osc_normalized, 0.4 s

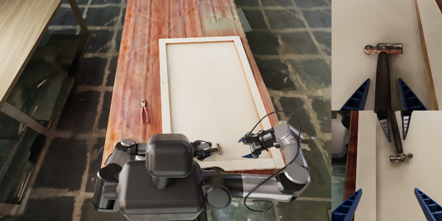R 228 -461 145, -1 48 -88, 100 3 0, 86. L 256 -293 22, 15 -84 -52, -98 -18 0, 44. Camera -110 -23 1200, 50 0 -87, -1 -100 -1

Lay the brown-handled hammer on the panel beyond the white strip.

[0.000, 0.000, 0.000, 0.000, 0.000, 0.000, -0.69, -0.029, 0.165, 0.173, 0.000, 0.000, 0.000, 0.11]
